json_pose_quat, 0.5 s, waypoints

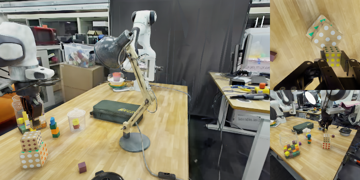R 432 126 173, -1 1 -100, 16 99 1, 29. Camera 145 -471 479, 83 46 -31, 49 -87 2
{"arm": {"position": [0.432, 0.126, 0.173], "rotation": [0.008, -0.081, -0.997, -0.006], "gripper": 0.029}}

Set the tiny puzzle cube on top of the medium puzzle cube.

{"arm": {"position": [0.408, 0.127, 0.166], "rotation": [0.003, -0.090, -0.996, 0.000], "gripper": 0.000}}
